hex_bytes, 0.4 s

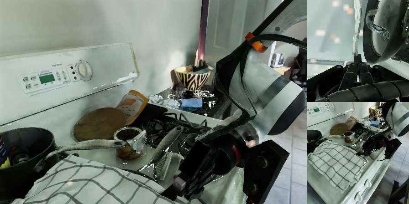R 27 256 253, -73 11 -67, -1 98 18, 2. Camera 373, 0 36 93, 100 0 0

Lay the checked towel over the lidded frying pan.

7FC7F98028057FB7F7BF6
